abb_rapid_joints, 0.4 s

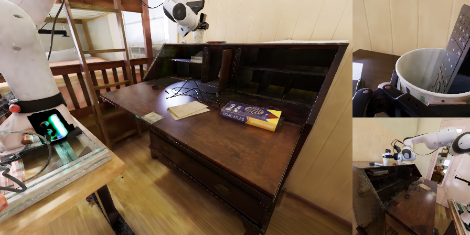R joints -3 39 1 -71 123 159 52, 922 -13 337, 95 28 -16, 28 -96 0, 82. Camera -40 -647 273, 65 59 -48, 66 -75 -2
MoveAbsJ [-2.5,39.4,1.4,-71.1,122.8,159.2,52.1], vmax, fine, tool0;
g_MoveTo 82.1;

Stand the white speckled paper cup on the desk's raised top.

MoveAbsJ [-3.4,39.7,1.3,-74.3,128.6,156.2,45.8], vmax, fine, tool0;
g_MoveTo 81.9;
